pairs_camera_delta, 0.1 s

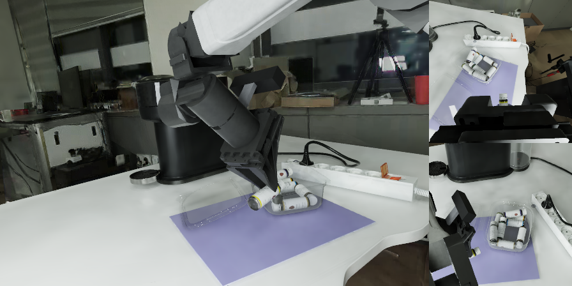R 86 69 477, 64 54 55, 66 -2 -75, 19. Camera 294, -9 -97 -22

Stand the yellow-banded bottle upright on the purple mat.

position x=-12 y=+41 z=-8 rotation rx=+4.2 ry=+7.7 rz=+10.0 grip=-12
